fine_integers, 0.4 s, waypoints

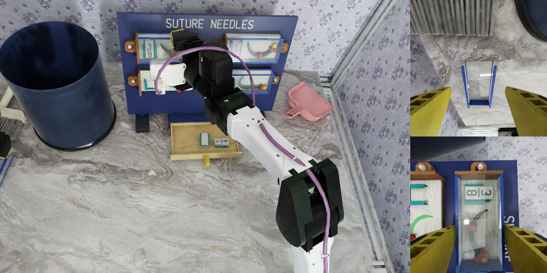R 583 -9 264, 84 50 -22, 24 1 97, 70. L 399 460 72, -2 0 -100, -12 -99 1, 85. Camera -1 2 841, 51 -11 -85, -4 -99 11
58316,-881,26350,11422,17531,15039,7039,39873,46050,7197,31314,-1853,-301,8524

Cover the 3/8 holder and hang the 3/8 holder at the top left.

58264,-946,26165,11431,17548,15017,8538,39883,46106,7258,31337,-1906,-209,8533
